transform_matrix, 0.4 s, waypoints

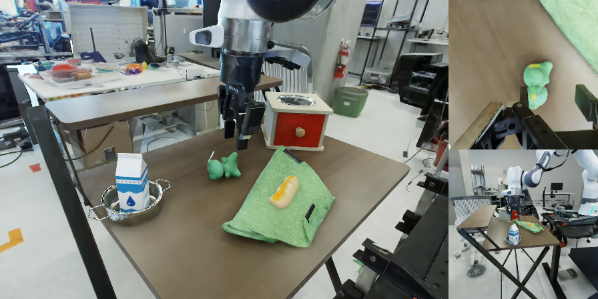R 640 111 85, 0 0 -100, -97 25 0, 54. Camera 280 442 312, 68 -57 -46, -62 -78 5
matrix: -0.251 -0.968 0.004 0.640 -0.968 0.251 0.004 0.111 -0.004 -0.003 -1.000 0.085; gripper: 0.054

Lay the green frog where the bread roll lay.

matrix: -0.303 -0.953 -0.006 0.653 -0.953 0.303 -0.001 0.115 0.003 0.006 -1.000 0.074
